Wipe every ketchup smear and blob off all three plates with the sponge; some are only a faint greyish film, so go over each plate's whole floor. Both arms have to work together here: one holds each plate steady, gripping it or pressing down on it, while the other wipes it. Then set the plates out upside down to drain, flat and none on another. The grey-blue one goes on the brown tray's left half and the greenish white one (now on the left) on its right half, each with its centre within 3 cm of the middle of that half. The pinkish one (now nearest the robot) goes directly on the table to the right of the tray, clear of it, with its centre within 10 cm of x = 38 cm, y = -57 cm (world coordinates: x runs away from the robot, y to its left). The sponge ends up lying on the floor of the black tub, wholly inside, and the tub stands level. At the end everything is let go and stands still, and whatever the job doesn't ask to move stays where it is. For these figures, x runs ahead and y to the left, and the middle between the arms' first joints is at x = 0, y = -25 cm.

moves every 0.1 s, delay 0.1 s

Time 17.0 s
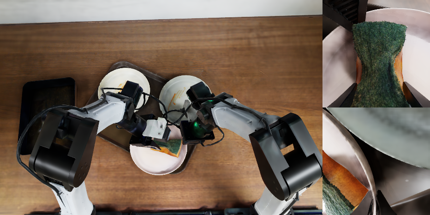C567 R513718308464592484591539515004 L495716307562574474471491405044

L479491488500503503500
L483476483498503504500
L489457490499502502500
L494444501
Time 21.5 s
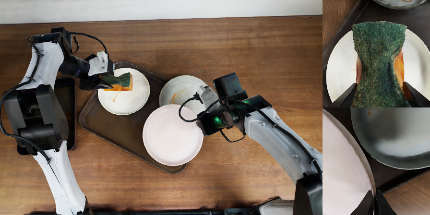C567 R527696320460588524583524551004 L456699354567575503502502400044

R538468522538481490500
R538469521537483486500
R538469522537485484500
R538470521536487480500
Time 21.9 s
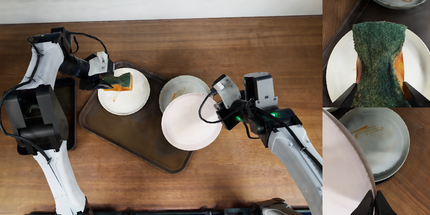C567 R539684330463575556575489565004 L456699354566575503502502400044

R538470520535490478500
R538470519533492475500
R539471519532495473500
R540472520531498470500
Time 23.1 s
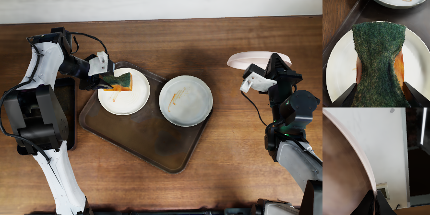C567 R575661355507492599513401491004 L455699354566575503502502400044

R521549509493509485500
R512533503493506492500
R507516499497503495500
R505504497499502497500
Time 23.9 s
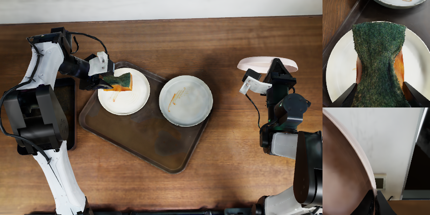C567 R580673357513496599500400496004 L455699354566575503502502400044

R502504498
R501502499
hold
hold
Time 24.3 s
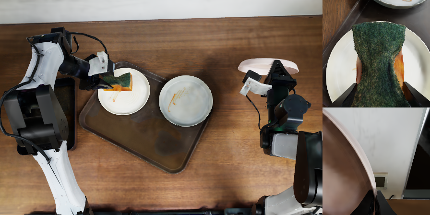C567 R580674357514497599500400497004 L455699354566575503502502400044

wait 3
R500505499501500500500
R500510498
R500515500
R500518502
R499512499499500500508
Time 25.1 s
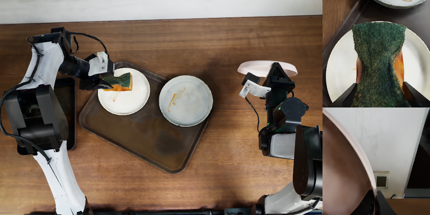C567 R580677357514496599500400496004 L455699354566575503502502400044

R499508495
R498508486496500501514
R496513478492500502509
R495517471487500502516
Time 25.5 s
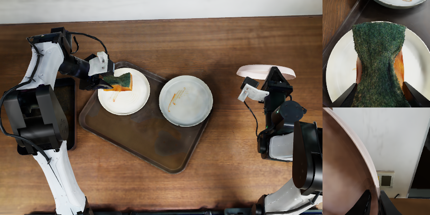C567 R580682353514503599500400503015 L455699354566575503502502400044

R495518468485500502511
R495518467485500502519
R495517467485500502513
R496517473485500502513
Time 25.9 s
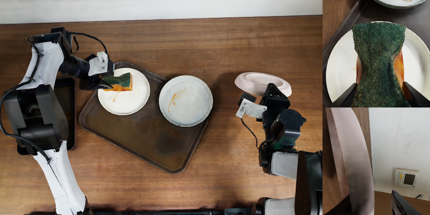C567 R578693340514528595504404527038 L455699354566575503502502400044

R497514480487500502507
R499518489487500502510
R499526493484499502507
R500525498486499502509
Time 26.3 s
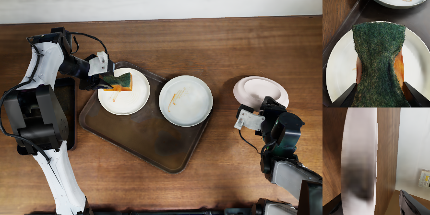C567 R577703332513549586508413548051 L455699354566575503502502400044

R500517505489499501506
R499515507491499501507
R498518505490499502505
R497512498493499501500
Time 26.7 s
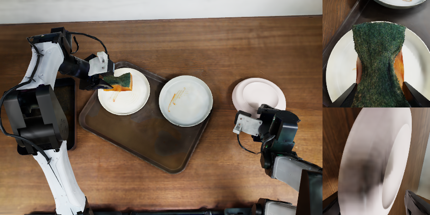C567 R577713330512563577510422562061 L455699354566575503502502400044

R496504492497499501500
R495498488
R494499480500500502500
R494492482499502505500
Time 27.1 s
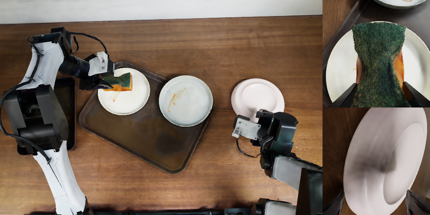C567 R576715325511566574510425565062 L455699354566575503502502400044

R493483488499504507500
R491463496503511514500
R490449502505517520500
R469440524508518528500
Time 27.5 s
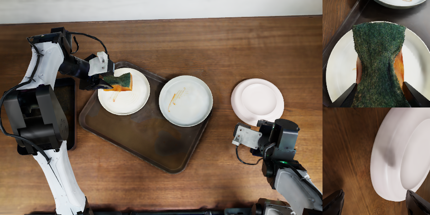C567 R574711316511574567523433570062 L455699354566575503502502400044

R448441540509518535500
R431455542503517540494
R425466539497517543494
R421473536492517542489
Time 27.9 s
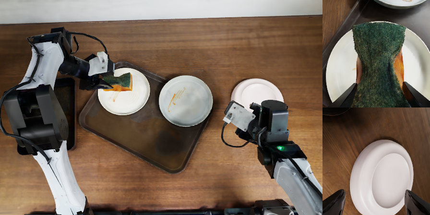C567 R556697328495572569552443564056 L455699354566575503502502400044

R419476535489517542492
R417482534485517541491
R415486532482517540495
R413492530479517538492
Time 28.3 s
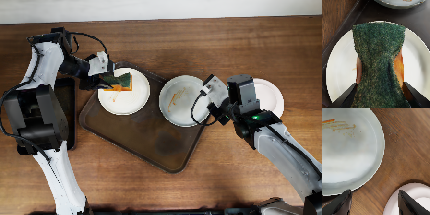C567 R532693340479577560576474559044 L455699354566575503502502400043

R412495529477517536495
R414500529476517532500
R415504528475517530500
R421510527477515525500
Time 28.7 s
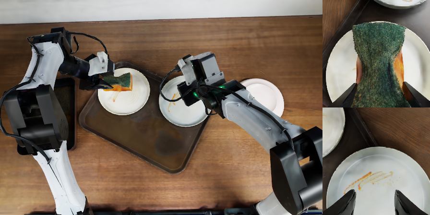C567 R507696351465581547588510547039 L455699354566575503502502400043

R426516526479513520500
R445521520487508513500
R462524514494503507500
R477513507498500505500
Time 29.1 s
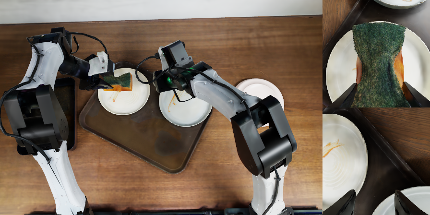C567 R492705358460584538590527534039 L455699354566575503502502400043

R482502505500499504500
R484493504501499505500
R484492504501499505500
R485493503501498504500
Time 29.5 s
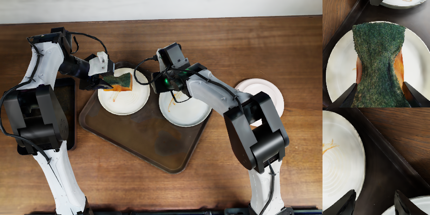C567 R491707359461584537590527533039 L455699354566575503502502400043

R485493503501498504500
R487495501500498503500
R492499499
R496501499
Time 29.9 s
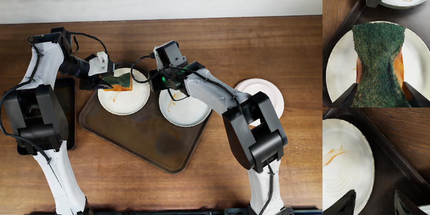C567 R488705360457582538589530535039 L455699354566575503502502400043

R499502499
hold
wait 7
R496506505501500501500
R491512509
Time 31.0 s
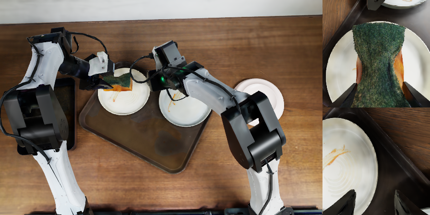C567 R487706360457582537588530535039 L455699354566575503502502400043

R489518511
R488520510
R489518509501501501495
R490515509501501501495
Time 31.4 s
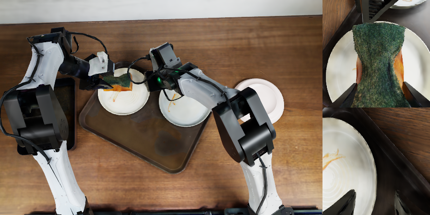C567 R483713363457582537588531536037 L455699354566575503502502400043

R493513507500501501488
R495512507500501500488
R497506505501501500490
R498501504
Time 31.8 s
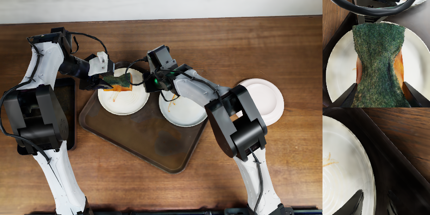C567 R482718364457583535588531535021 L455699354566575503502502400043

R499497503
R500497504
R500497504
R500497504
R500497504
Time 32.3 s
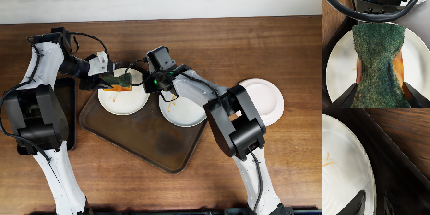C567 R481718364457583536588531535020 L455699354566575503502502400043

R501498503 L500502501
R501498502 L501504501
R501499501500500500494 L506523500
R501499501500500500494 L512541499498500501500
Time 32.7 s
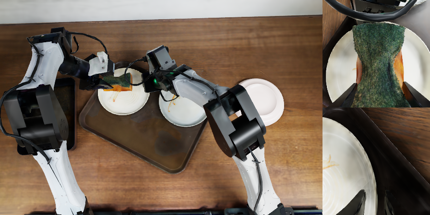C567 R481718364456582536588531535016 L455700355566575505502504400043

R501499501500500500491 L511548493495500500500
R501499501500500500492 L511548490493500500500
R501499501500500500494 L507546491493500500500
R501499501500500500495 L504543492493500500500
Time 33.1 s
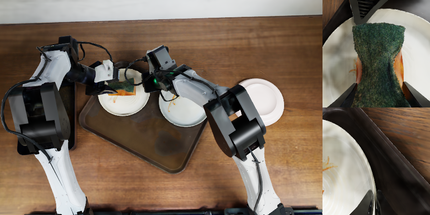C567 R481718365456582536588532535004 L457712354566575505503503400043

L507534501496500500500
L511528508498501500500
R500499500500500500504 L511520515497501500500
L509516522497501500500
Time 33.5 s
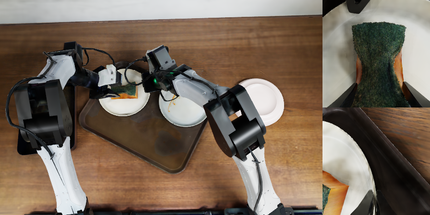C567 R481718365456582536588532535004 L459717356566575504503502400043

L495514516
L482513506499500501500
L477515490499498501500
L473517479499495501500
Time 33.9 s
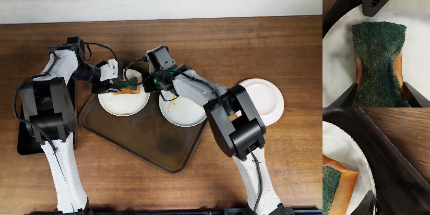C567 R481718365456582536588532535004 L458717359567574504504502400043

L487518466498494502500
L502518460496494504500
L516517460493493504500
L522517462490492504500
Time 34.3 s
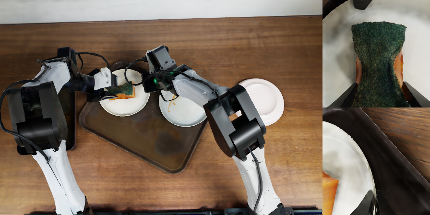C567 R481718364456582536588532535004 L456717352568572515512509401043

L526518487489492504500
L526518511489491503500
L510517527492489502500
L495516534494487502500
